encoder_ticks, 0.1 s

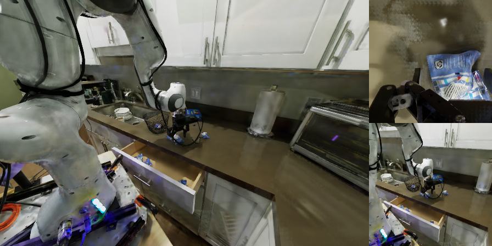R joints -22 15 26 -143 -15 156 -59, 468 50 19, 0 0 -100, -98 21 0, 83. Camera 50 -421 448, 63 63 -45, 71 -70 1
1803,2217,2339,424,1872,3827,1371,83

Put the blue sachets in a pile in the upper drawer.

1813,2232,2327,425,1854,3842,1388,82
